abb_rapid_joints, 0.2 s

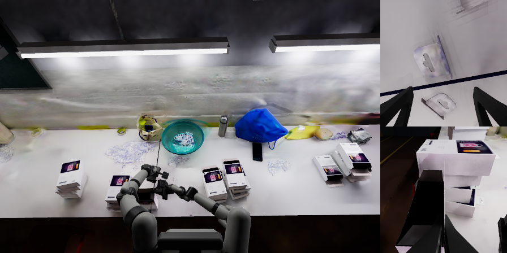R joints -11 13 -56 -92 8 3 -36, 342 245 179, -3 98 -20, 100 3 0, 2. L joints -44 30 -61 -51 -26 -1 -55, 500 273 32, 2 4 -100, -97 24 -1, 65. Camera -90 -18 1289, 65 2 -76, 0 -100 -3
T_ROB_R: MoveAbsJ [-11.0,12.9,-55.5,-92.4,7.6,2.6,-36.4], vmax, fine, tool0;
T_ROB_R: g_MoveTo 1.9;
T_ROB_L: MoveAbsJ [-44.3,29.7,-60.6,-50.9,-26.3,-0.6,-54.8], vmax, fine, tool0;
T_ROB_L: g_MoveTo 65.3;

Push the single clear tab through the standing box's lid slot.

T_ROB_R: MoveAbsJ [-11.3,13.1,-55.8,-92.4,7.5,3.2,-36.4], vmax, fine, tool0;
T_ROB_R: g_MoveTo 0.0;
T_ROB_L: MoveAbsJ [-45.2,29.1,-60.3,-47.1,-39.0,-16.9,-50.4], vmax, fine, tool0;
T_ROB_L: g_MoveTo 65.7;
